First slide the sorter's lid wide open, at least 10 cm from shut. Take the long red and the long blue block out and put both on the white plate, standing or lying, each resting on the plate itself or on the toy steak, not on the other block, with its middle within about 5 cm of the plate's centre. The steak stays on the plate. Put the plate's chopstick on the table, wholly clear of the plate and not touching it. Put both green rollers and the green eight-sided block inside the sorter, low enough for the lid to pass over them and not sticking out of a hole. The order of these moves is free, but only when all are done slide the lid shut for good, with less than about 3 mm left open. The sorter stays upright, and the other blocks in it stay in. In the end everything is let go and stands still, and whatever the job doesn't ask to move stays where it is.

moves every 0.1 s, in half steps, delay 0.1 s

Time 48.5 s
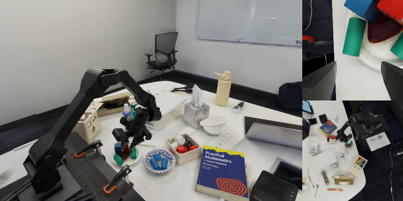C525 R468636408457590492571539558045

hold
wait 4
R482532501488496508500
R463562503475492515500
R455572497481492513500
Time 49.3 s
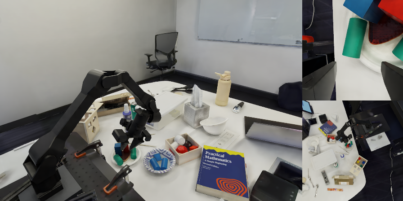C525 R466640408455588487569544557045

R459568490491496505500
R472550489
R480534491
R491512496
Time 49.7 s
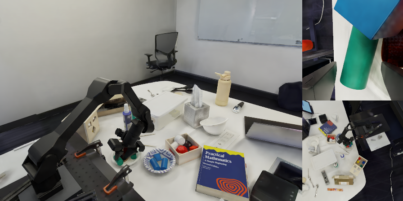C525 R458653406452585480566550556045

R496504498
R498502499499500502495
R498502499499500502495
R499502497499500502492
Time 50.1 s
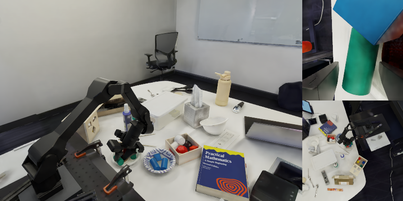C525 R458653406452585480566550556039

R500500500500500500492
R500500500500500500492
R500500500500500500492
R500500500500500500495
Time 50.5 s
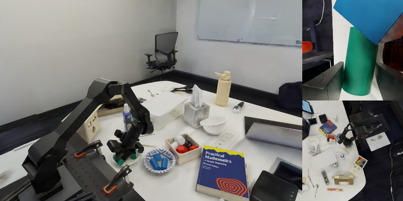C525 R458653406452585480566551556030

R500500500500500500492
R501500498500500500495
R500500500500500500495
R500500500500500500506
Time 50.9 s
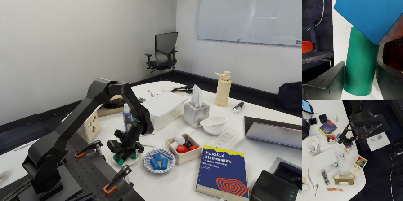C525 R458653406451585480566551556028

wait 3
R500478500
R498456499
R498412499
R498384499
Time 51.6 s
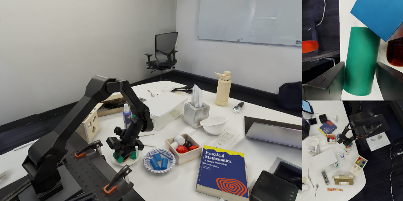C525 R458647406452585480566551556028

R468392527502512492500
R437414559505524485500
R411442582505532480500
R407460591507536479500
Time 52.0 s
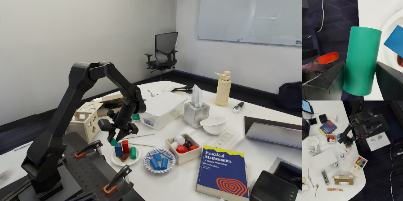C525 R450628414456589486575544550028

R402468591507536479500
R402468593506536478500
R403468594506536477500
R403468594506538477500
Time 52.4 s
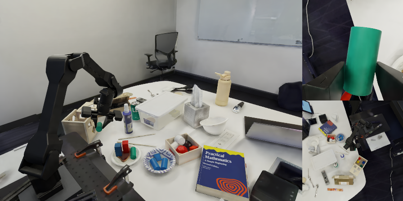C525 R430621431469595499591529531028

R403472596506538478500
R400476597504538478500
R401484595500538476500
R401488595498538477500
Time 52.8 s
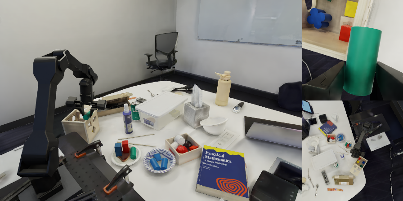C525 R408616453490599509599510504028

R420492578498532481500
R436494561498526486500
R470498532498514490500
R490500508
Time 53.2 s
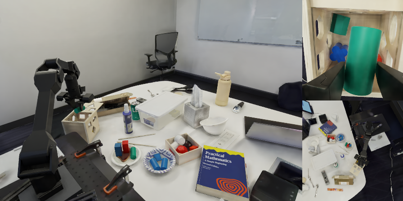C525 R395615464502600508599499487028

hold
hold
hold
hold
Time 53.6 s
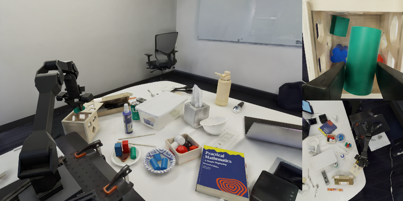C525 R395616465503600507599498485028

R494540489494486499500
R490584478486474496500
R489612475486480496500
R492616479492492498500
R495588487
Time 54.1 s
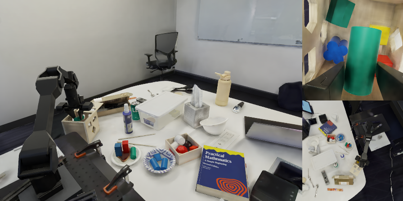C525 R393631461504600501600496498028

R499564488
R498530495
R499510497
R498500499500500500514
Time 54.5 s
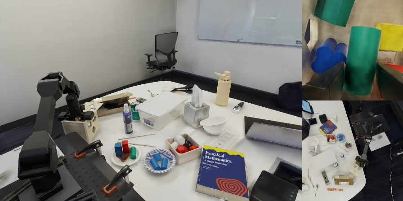C525 R393642459504600500600496498028

R498500499500502500510
R501500498500502500505
hold
hold
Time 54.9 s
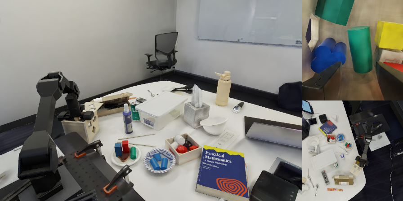C525 R393642459504600500600496498037

hold
hold
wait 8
R500464500
R500424500
